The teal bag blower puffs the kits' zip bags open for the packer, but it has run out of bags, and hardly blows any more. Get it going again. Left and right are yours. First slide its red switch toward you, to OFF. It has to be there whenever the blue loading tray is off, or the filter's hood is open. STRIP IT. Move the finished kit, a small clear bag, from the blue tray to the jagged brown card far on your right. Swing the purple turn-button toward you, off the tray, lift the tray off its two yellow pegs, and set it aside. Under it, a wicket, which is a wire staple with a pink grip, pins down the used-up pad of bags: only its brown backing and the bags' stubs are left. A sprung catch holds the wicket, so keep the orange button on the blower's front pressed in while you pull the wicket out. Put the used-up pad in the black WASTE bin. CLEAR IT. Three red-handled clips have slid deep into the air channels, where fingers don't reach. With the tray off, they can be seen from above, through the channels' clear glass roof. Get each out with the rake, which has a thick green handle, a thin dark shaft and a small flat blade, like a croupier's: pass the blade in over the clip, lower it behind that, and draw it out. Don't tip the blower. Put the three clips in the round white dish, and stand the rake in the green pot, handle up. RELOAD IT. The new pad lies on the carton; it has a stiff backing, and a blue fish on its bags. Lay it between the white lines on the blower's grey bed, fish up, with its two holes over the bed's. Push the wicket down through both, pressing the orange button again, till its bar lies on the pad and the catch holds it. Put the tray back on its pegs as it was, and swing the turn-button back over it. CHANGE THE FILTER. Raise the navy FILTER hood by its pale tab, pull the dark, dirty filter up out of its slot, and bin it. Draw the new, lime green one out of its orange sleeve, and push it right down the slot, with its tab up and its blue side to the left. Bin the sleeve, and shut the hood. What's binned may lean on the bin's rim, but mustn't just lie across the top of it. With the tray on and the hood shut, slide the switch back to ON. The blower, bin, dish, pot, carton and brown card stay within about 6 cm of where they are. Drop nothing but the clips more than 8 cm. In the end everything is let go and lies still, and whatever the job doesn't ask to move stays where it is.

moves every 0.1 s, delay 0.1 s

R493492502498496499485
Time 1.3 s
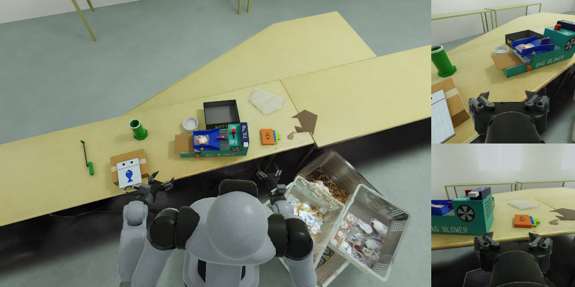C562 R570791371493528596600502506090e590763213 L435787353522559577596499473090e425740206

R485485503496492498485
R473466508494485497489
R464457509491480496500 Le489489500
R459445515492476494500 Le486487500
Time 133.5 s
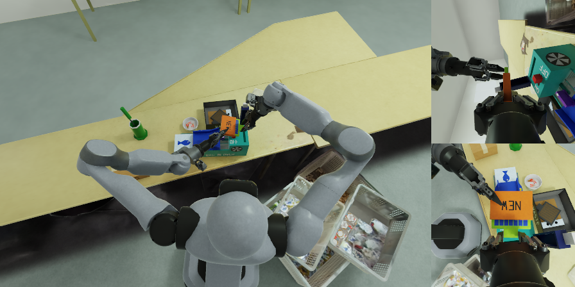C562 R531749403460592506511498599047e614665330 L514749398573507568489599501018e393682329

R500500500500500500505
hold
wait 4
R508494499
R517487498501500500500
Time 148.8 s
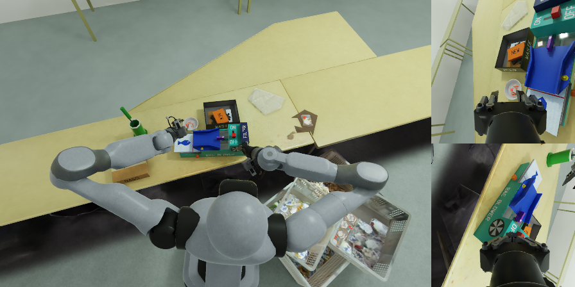C562 R526768386460571558450430551000e638699315 L458761414518566573540563434045e390659310

R494509534
R498510534
R501505531e492511510
R501500528e493509509
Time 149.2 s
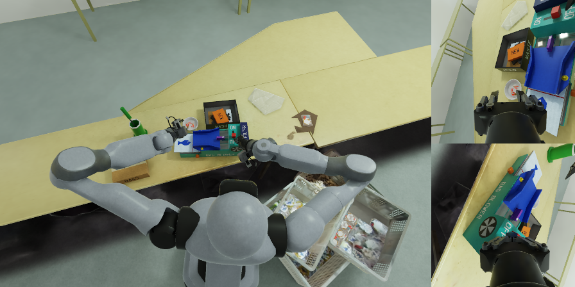C562 R523774399460572558449431551000e632701323 L458761414518566573540563434045e390659310

R499495526
R500494526
R500494518
R500494510
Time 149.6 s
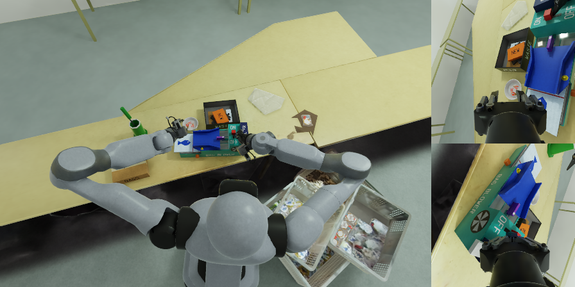C562 R523774406460572557449431551000e630703325 L458761414518566573540563434045e390659310

R499494505
R499494505
R499494505
R499495505
R500496503
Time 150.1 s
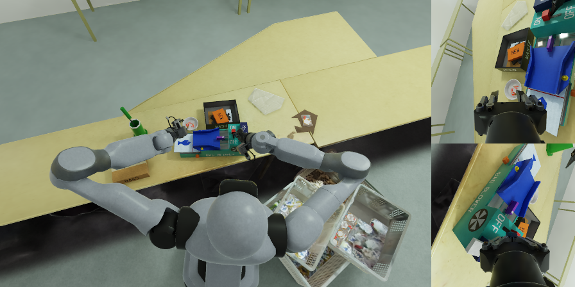C562 R523774406460571558449430551000e630703325 L458761414518566573540563434045e390659310

R500497503
R500497503
R500497502
R501492495
R503488488
R505483472
R505481460
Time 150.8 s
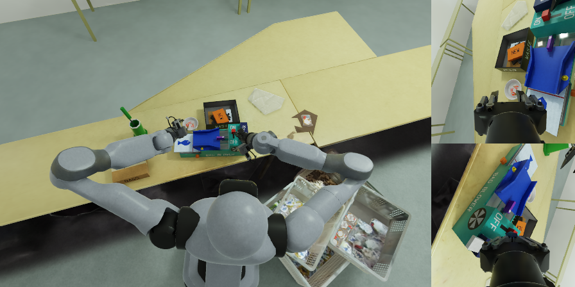C562 R525769403461570560450430551000e633701322 L458761414518566573540563434045e390659310

R503477456
R503477456
R503482465e512500480
R502488473e508503485
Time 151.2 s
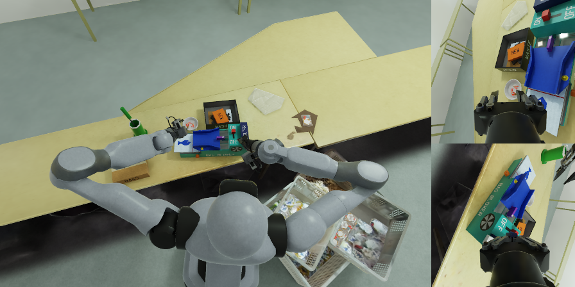C562 R527759388461570559450429550000e638698314 L458761414518566573540563434045e390659310

R500496485
R499501492
R500503496
R500503496
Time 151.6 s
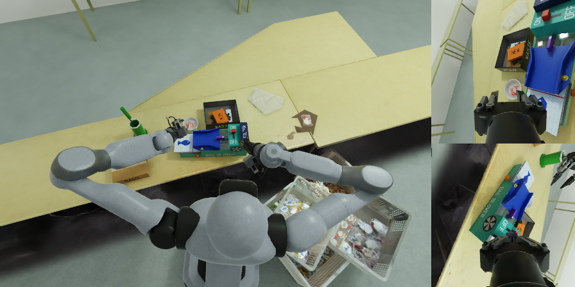C562 R527757385460570559450429550000e640699311 L458761414518566573540563434045e390659310

R500503496
R500503496
R500503497
R500502498
R500502498
hold
